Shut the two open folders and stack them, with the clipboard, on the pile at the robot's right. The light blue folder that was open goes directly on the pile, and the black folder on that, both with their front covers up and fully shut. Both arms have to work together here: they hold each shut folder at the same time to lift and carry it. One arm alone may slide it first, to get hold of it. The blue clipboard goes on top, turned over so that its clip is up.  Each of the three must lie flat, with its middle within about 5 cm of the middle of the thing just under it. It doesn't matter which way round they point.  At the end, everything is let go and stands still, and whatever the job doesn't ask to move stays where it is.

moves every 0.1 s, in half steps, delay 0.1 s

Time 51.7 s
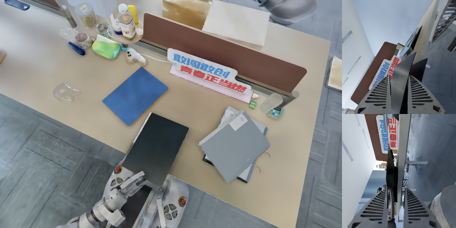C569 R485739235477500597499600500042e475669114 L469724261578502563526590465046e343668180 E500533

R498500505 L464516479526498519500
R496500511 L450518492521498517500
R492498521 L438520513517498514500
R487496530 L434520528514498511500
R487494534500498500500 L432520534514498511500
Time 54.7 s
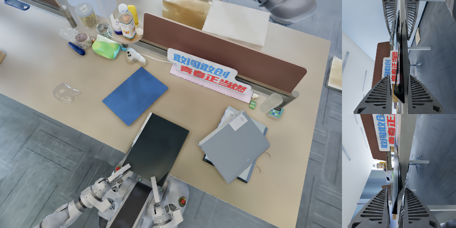C569 R478739259477501597499600499042e471675126 L449735272578501563500600499046e338668190 E500533

hold
hold
R490502498500498500460 L492500502502500499460
R481502493500498500460 L484502499502500499460
R487502495500500500476 L487504500500500500473
R496504495500500500490 L491502500500500500476
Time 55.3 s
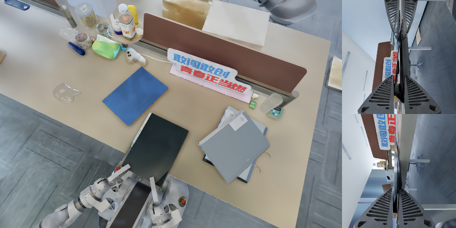C569 R476738259476501597499600499011e471675126 L448735272578500562501600500025e338668191 E500533

R498504496500500500490 L494502501500498500477
R498506496499500498490 L496502500500498500477
R498498496 L496494502
R499490498 L496486502
R505472497 L503468501
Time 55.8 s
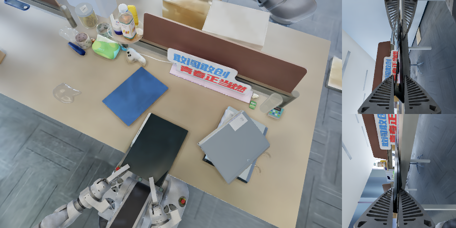C569 R475738259476500597500600500010e471674125 L447735272578500563501600499025e337667190 E500533

R512458497 L510454502501502502490
R522450494501502502490 L521444502502504499490
R525446493501504502490 L527440501
R528448494 L528444503502504499490
R526452495500504500490 L526446503
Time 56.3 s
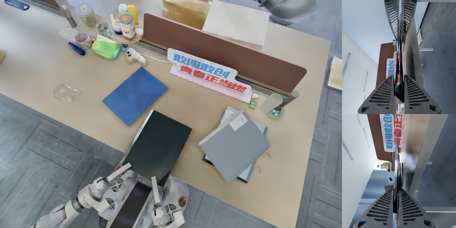C569 R480726259478500597500600500010e470671119 L452723272579500561501600499025e333664188 E500533

R520464495 L520460504
R513476494 L512472503502502499490
R506490495 L506484504
R502498495 L502492504
R500502496 L499496503
